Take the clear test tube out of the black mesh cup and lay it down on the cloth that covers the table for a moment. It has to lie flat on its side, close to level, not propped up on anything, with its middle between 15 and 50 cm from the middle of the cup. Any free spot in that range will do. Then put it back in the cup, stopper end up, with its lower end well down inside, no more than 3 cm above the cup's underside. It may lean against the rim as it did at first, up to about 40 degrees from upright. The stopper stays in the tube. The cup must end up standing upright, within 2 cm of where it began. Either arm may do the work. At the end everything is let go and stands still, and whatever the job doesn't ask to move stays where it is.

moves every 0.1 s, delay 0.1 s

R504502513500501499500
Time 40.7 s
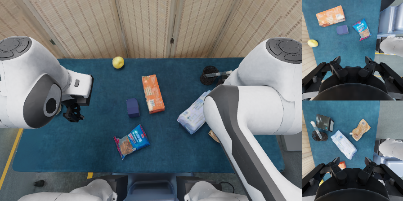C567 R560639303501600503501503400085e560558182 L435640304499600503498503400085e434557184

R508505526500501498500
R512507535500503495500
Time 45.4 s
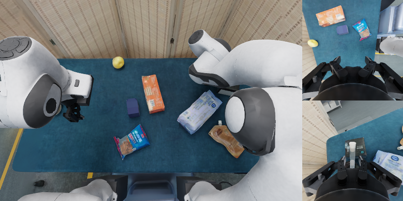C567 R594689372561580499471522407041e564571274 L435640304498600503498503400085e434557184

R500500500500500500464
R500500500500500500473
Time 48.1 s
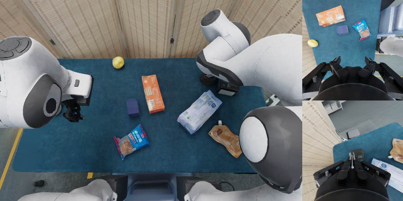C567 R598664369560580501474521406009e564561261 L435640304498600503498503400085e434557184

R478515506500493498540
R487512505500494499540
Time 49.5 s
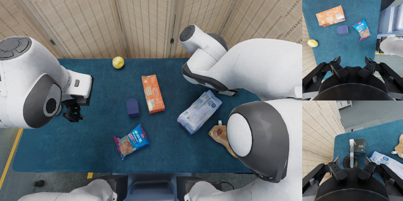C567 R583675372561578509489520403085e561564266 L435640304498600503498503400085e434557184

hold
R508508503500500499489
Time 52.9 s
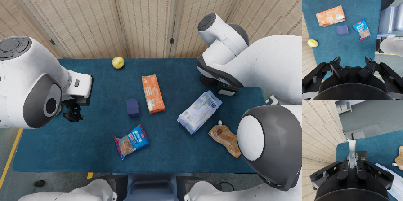C567 R600663373564576507488519403018e564561262 L435640304498600503498503400085e434557184

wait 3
R486501502501500502490
R472502505501501505490
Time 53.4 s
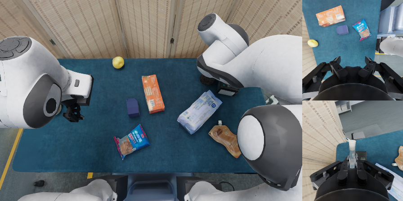C567 R599664373563577508488520403018e563561262 L435640304498600503498503400085e434557184

R463505505502504511490
R466507504503507514490
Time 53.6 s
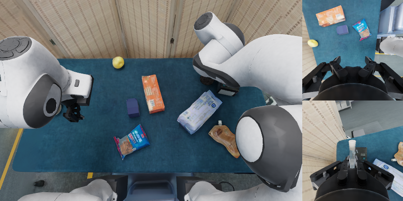C567 R592664374560580508486520403018e563562262 L435640304498600503498503400085e434557184

R471511505503507516490
R469514505503506517490
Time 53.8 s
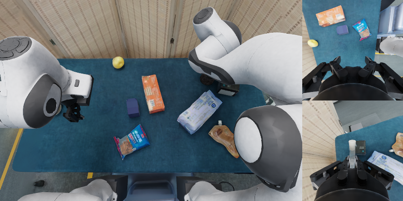C567 R586666375551586507478520405018e562562263 L435640304498600503498503400085e434557184

R468516505503505517490
R470516504503506517490
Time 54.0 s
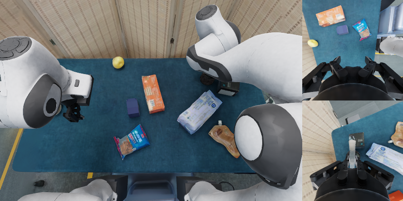C567 R579669376540591507472519406018e563562263 L435640304498600503498503400085e434557184

R472519503503506517490
R472521504504506517490
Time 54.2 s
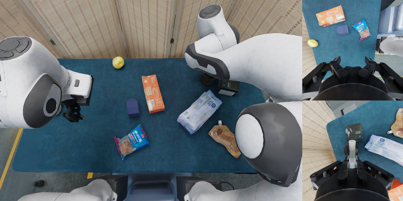C567 R572673377529596507465517408018e564563264 L435640304498600503498503400085e434557184

R473523503504506517490
R474524503504506517490
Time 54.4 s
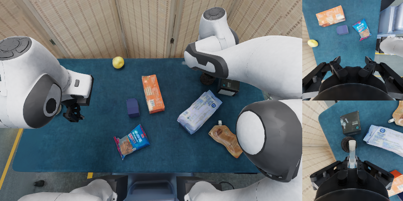C567 R567677378517598509458515410018e565564266 L435640304498600503498503400085e434557184

R476525503503506517490
R477526503504506516490
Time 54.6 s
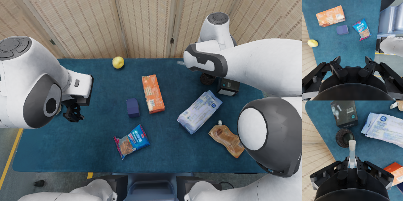C567 R561682378505599511452512413018e566565267 L435640304498600503498503400085e434557184

R478527503504506517490
R480527503504506517490
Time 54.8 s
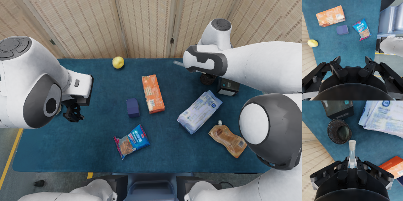C567 R556688379494599513447508415018e569568270 L435640304498600503498503400085e434557184

R484529502503504514490
R485530503503503511490
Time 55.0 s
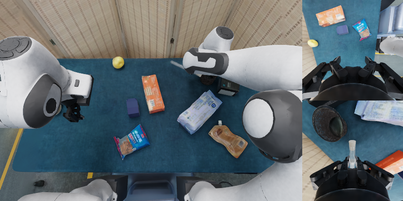C567 R553694379483597516443503418018e572570272 L435640304498600503498503400085e434557184

R485531502502502506490
R489532501501501503490
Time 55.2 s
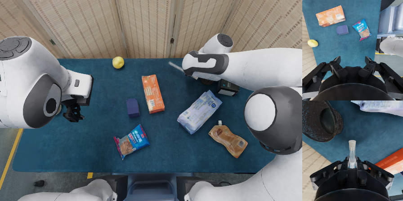C567 R549702380475595518441500419018e574575276 L435640304498600503498503400085e434557184

R494529501
R497526502
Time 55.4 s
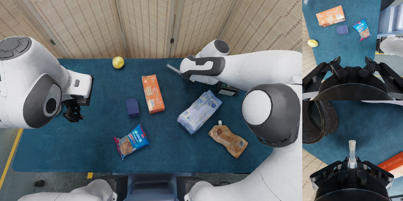C567 R547707380475595518441499419018e575577279 L435640304498600503498503400085e434557184

R499518502
R499512501
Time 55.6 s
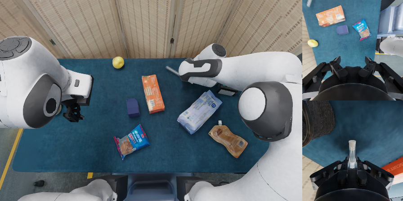C567 R547712380474595518441499419018e575580281 L435640304498600503498503400085e434557184

R500505501500500499530
R501502500500500499530
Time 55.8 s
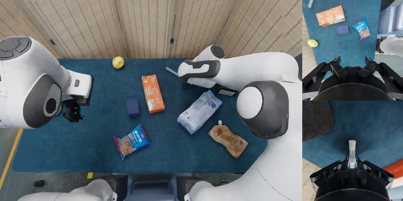C567 R546714380474595518441500419018e575582282 L435640304498600503498503400085e434557184

R501500500500500499530
R500501499500500500521
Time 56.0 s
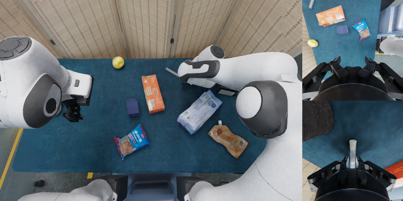C567 R547714380475595518441500419031e575582282 L435640304498600503498503400085e434557184

R500501499500500500513
R500501499500500500505
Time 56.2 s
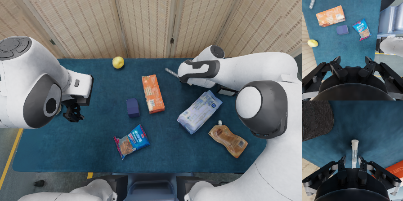C567 R547714380475595518441500419046e575582282 L435640304498600503498503400085e434557184

hold
hold
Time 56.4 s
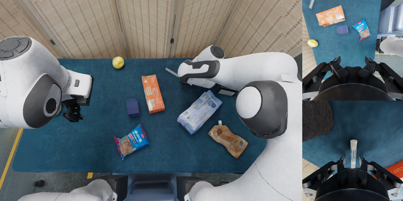C567 R547715380475595518441500419048e575582282 L435640304498600503498503400085e434557184

hold
hold
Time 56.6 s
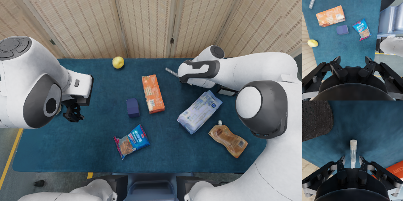C567 R547715380475595518441500419049e575582282 L435640304498600503498503400085e434557184

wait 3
R500492500
R500483500
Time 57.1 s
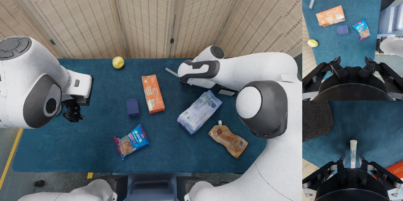C567 R547714380475595518441500419049e575582282 L435640304498600503498503400085e434557184

R500475499
R500474498
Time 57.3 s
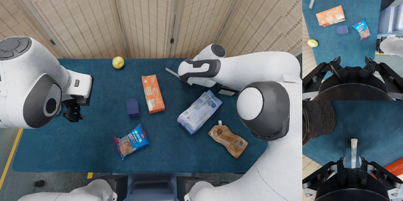C567 R547710381475595519441500419049e574580281 L435640304498600503498503400085e434557184

R500487498
R500498499
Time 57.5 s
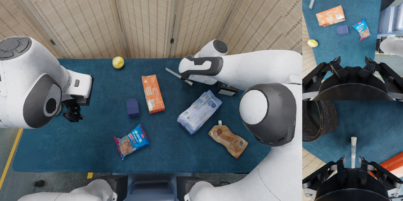C567 R547706380475595519441500419049e574577278 L435640304498600503498503400085e434557184

R499503499
hold
